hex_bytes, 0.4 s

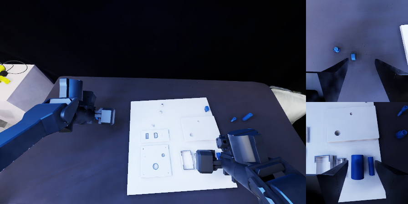R 220 481 93, 1 89 46, 100 0 -3, 52. L -241 485 253, 0 89 46, 100 3 -6, 52. Camera 548, -1 84 55, 100 1 0

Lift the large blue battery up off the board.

7117BB7DD81C80D7C364980080080080080080065C
